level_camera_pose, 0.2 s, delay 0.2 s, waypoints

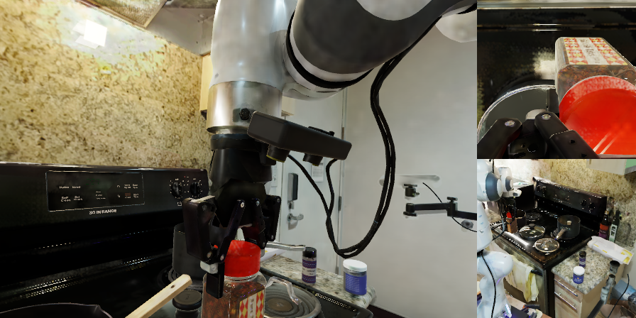R 2 130 286, 0 100 0, -69 -1 -72, 57. Camera 360, 0 -3 100, 100 -5 0
R501533321500600500431499428057

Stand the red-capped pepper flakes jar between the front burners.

R491541316500600499431499427017
